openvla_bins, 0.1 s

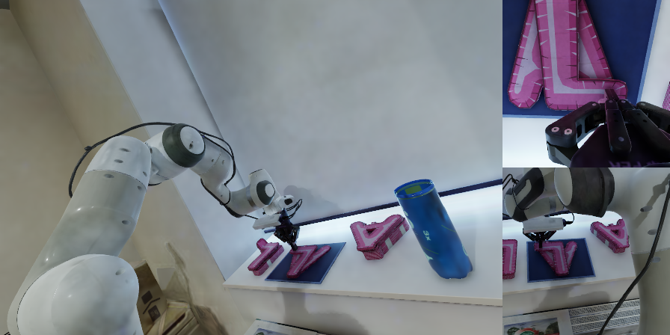R 176 324 950, 45 89 3, -65 31 70, 1. Camera 421, -45 -89 -2

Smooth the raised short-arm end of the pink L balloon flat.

126 130 131 128 128 128 1
